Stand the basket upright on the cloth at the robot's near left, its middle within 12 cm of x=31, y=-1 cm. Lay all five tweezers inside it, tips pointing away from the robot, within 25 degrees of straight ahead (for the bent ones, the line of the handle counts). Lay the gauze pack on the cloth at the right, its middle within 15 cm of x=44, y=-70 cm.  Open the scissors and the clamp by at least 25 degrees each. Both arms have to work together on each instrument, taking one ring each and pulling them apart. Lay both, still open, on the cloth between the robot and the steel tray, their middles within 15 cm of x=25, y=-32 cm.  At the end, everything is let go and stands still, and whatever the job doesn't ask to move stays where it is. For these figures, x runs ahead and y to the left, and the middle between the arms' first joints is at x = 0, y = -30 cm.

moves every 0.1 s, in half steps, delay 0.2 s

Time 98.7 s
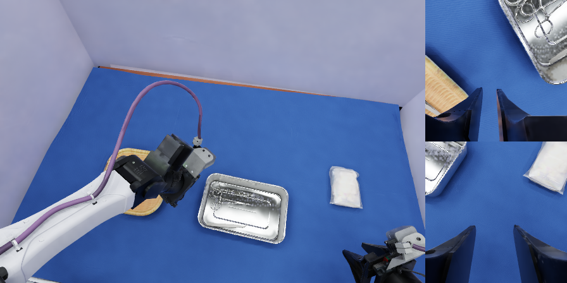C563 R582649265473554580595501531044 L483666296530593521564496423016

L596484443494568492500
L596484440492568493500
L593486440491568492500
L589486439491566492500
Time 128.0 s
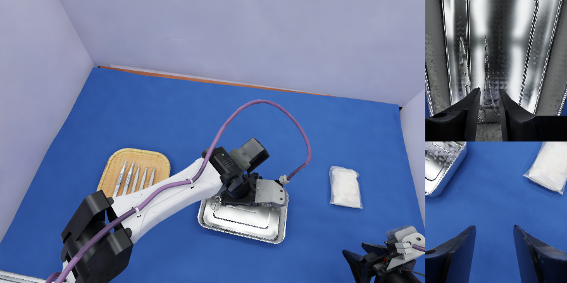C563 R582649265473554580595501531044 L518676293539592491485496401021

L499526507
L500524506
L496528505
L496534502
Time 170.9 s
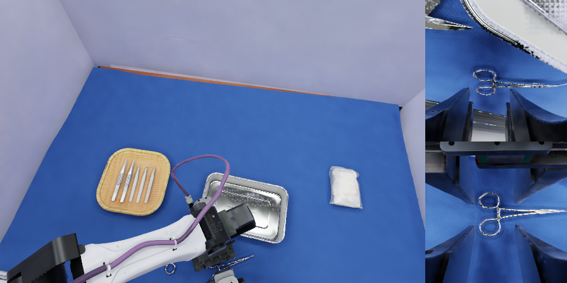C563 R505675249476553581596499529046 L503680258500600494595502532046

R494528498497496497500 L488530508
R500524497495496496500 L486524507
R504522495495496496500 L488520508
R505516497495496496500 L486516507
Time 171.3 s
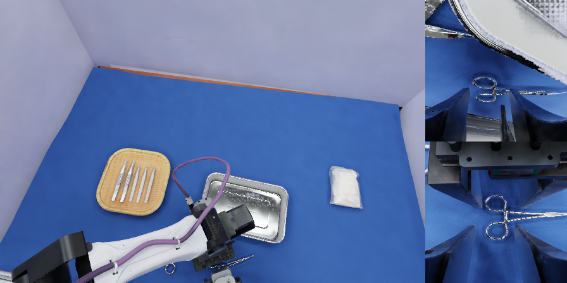C563 R503677250475552582596500529046 L503682258500600494595502532046

R507516495494496495500 L486514507
R507516495495496493500 L484514507
R507516495495496493500 L485514505
R507516495495496493500 L485512505
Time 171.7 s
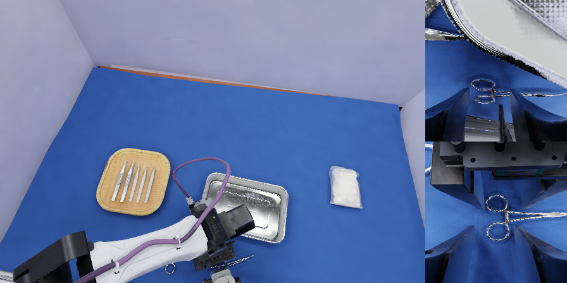C563 R503677250474552581596501530046 L503683258500600494595501532046

R507514495497496495500 L493506505
R504510498
R501504498
hold
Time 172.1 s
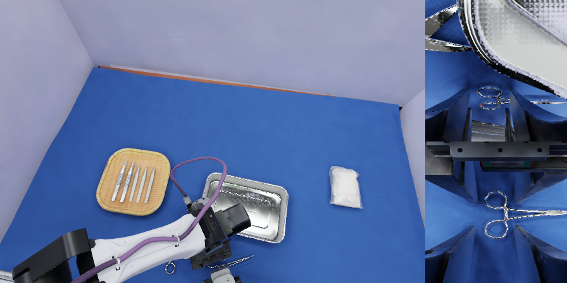C563 R504679249474554580595499531046 L501684259500600494595502532046

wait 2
R499500502 L498502499
R499502502 L497504497
R499502502500502500494 L497504497500500500494
R500502500500502500494 L497504497500500500494
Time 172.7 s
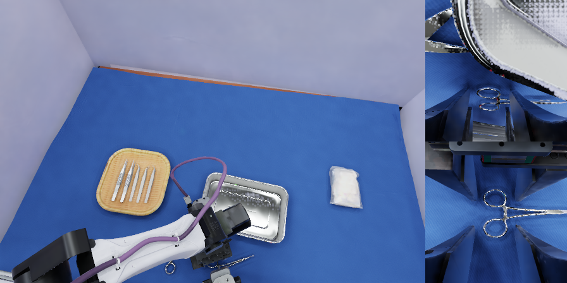C563 R504679249474554580595499532046 L502684259500600495595502532046

R503502500500502500488 L496504499499500502488
R503502500500502500488 L493504496500500503488
R503502500500502497488 L491504495499500504488
R503502500500502497488 L493504496500500503488
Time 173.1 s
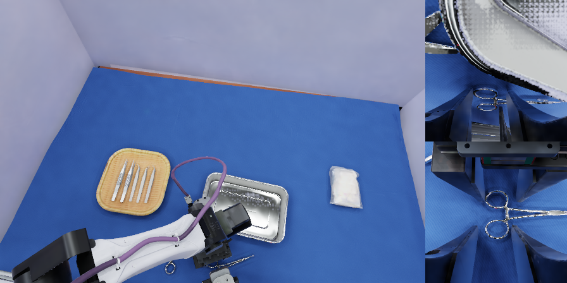C563 R503679249474554580595500532033 L502684259501600495595500532033

R503502500500502497488 L493504496499500504488
R503502500500500497488 L493504496499500504488
R503502500500500497494 L493504496500500503494
R503502500500500497494 L493504496500500503494
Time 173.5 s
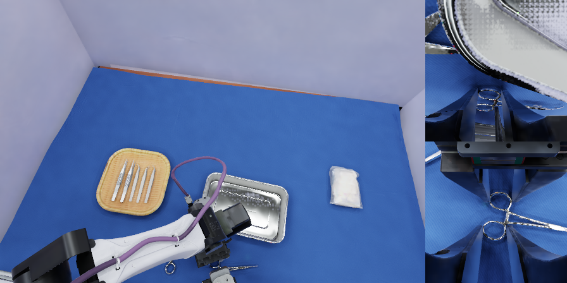C563 R503679249474554580595500532028 L502684259501600495595500532027

R505500497500496497494 L493504499500502503494
R505500494500492497504 L493504499499504504504
R509500489498482499500 L493502502500508503500
R513500485498474499500 L493502505499514504500
R514500480498466499500 L493502508500518503500
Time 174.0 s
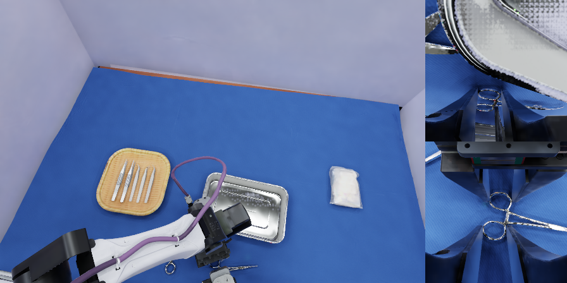C563 R503679249473554580595500532028 L502684259501600495595500532027

R516500482500466500500 L494502510499520504500
R519500487501466498500 L494500513499522504500
R520500489501466498500 L495500515499524504500
R522500490501466498500 L495502515499524504500
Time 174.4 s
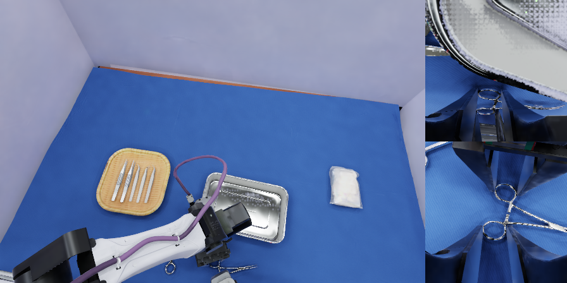C563 R504679246459555573587500549028 L503684260502600495597500526027

R522500490501466498500 L492502512500524506500
R522500490504466498500 L492502512500524506500
R523500491504466498500 L491502511500524506500
R519500493504476498500 L488502508500522506500
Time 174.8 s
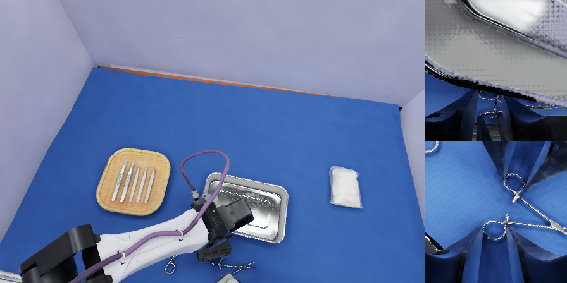C563 R506679244449555566580501560028 L504684261502600495598499520027

R515500497504484498500 L488502505499518507500
R511500502504494498500 L486502501499514507500
R512500505504496498500 L486502501499512507500
R512500505 L486502501499510507500
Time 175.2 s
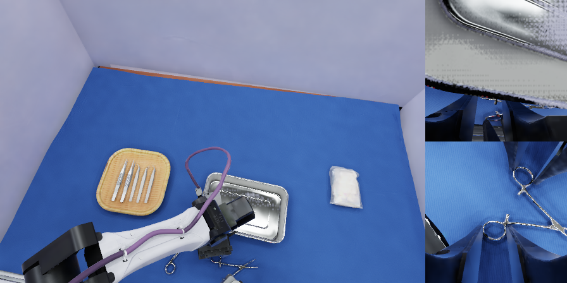C563 R507679243443556560573502568028 L504684262503600496599498515027

R512500505 L487502500499510507500
R512500505 L487502500498510509500
R510500506 L486502498498508509500
R509500508504504498500 L486502498498506509500
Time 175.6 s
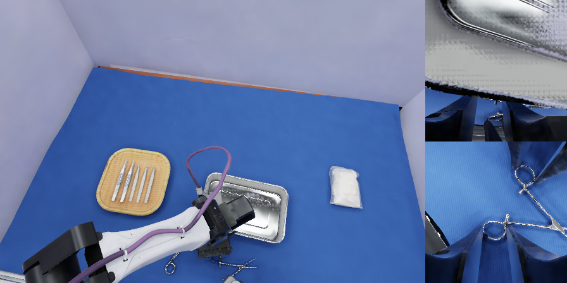C563 R507679243441556559571501570028 L504684262503600496599498514027

R508498507504504498500 L483502496498506509500
R506498505503506500500 L483502496498506509500
R506498505503504500500 L483502496498504509500
R505498507 L481502494498502509500
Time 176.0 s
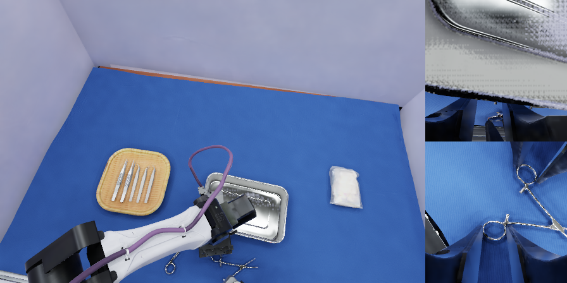C563 R508679243441555559571501570028 L505684263503600496599498512027

R505498507 L481502494498502509500
R505498507 L480502493498500509500
R503498505 L481502494498500509500
R505500504503488500490 L480502493496486507490
R503500503503472500490 L479502490496472507490
R502500501501472498490 L478502489496474507490
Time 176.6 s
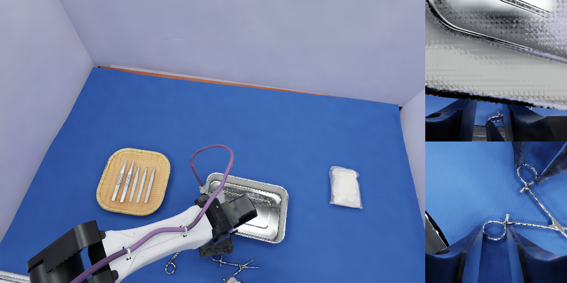C563 R508679243441555559571501570028 L505684263503600496599498512027

R495498496501478498490 L476502488496480507490
R489498491501482498518 L475502484496488507514
R488498490501486498518 L475502484496492507513
R486498488500486500515 L476502482496492507511
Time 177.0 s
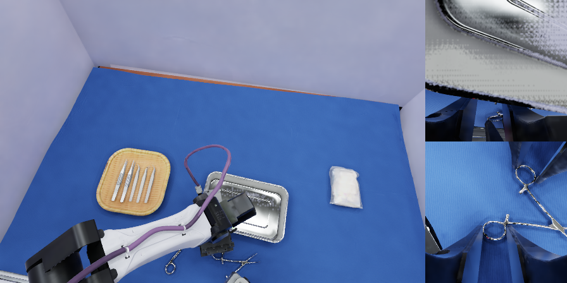C563 R510679245438555556567500574029 L505684264503600496598498520028

R477500478495484503500 L492502491499492502500
R478500476493484505500 L498502493500492500500
R477500478493484505500 L501502496498492499500
R479500479493486505500 L503502497498492499500
